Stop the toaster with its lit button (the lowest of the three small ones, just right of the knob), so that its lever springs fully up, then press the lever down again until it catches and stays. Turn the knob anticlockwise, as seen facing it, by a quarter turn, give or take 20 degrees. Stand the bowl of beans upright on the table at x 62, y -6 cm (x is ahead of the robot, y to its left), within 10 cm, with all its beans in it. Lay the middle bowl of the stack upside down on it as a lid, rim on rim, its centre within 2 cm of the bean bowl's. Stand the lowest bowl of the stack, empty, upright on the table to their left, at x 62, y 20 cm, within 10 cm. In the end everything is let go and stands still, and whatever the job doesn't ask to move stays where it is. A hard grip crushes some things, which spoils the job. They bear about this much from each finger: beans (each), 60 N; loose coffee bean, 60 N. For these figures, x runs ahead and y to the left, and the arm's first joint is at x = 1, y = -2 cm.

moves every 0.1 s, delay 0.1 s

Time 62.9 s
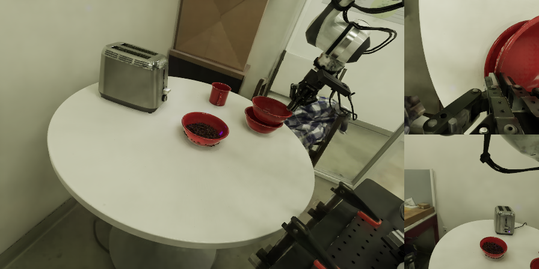C533 R608582444472596497404472494007e600453349

R491496508501497504493
R495496508501497504493
R498496508501498503493
R501498506
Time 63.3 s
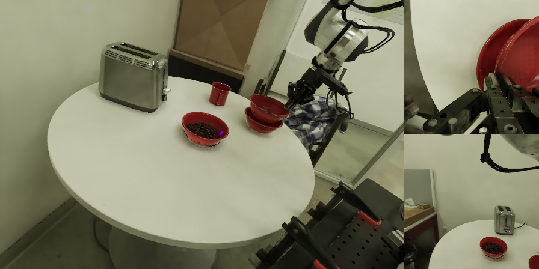C533 R605581445470595496405469492007e601453349

R502500504
R501502502
R499504501
R498504501
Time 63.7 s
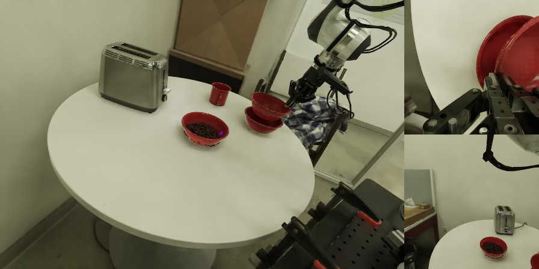C533 R605580446468595497406468492007e602453350

R499504500
R500502500
hold
hold
